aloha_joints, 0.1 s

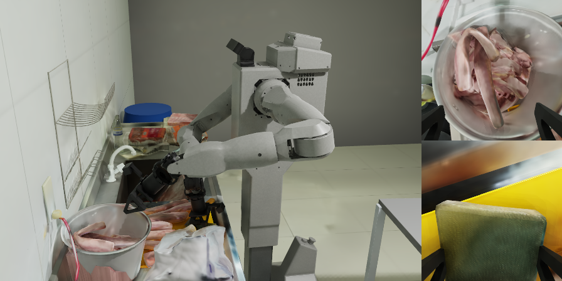R joints -53 2 92 82 25 -15 83, 322 288 38, -17 5 -98, 33 95 -1, 83. L joints 51 92 -62 -103 83 33 7, 588 520 299, 68 -21 -70, -30 -95 -1, 88. Torso joints -135. Base. Camera 499 1722 950, -13 -93 -34, -99 14 0
[0.893, 1.613, -1.090, -1.794, 1.447, 0.579, 0.130, 0.98, -0.928, 0.041, 1.600, 1.437, 0.439, -0.257, 1.447, 0.92, -0.135, 0.000, 0.000, 0.000]

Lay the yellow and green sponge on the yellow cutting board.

[0.893, 1.613, -1.090, -1.794, 1.447, 0.579, 0.130, 1.00, -0.932, 0.043, 1.591, 1.433, 0.438, -0.256, 1.450, 1.00, -0.135, 0.000, 0.000, 0.000]
